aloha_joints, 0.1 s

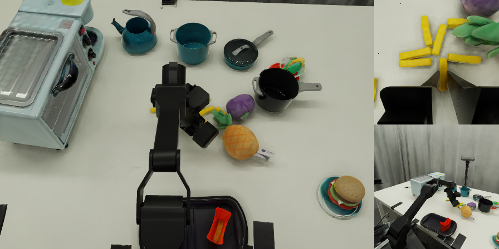R joints 17 153 129 -49 17 42, 562 116 15, 35 -19 -92, -47 -88 0, 10. Camera 149 2 769, 47 15 -87, 30 -95 0
[0.289, 2.668, 2.246, -0.848, 0.290, 0.737, 0.11]

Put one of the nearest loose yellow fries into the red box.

[0.292, 2.644, 2.236, -0.861, 0.291, 0.740, 0.08]
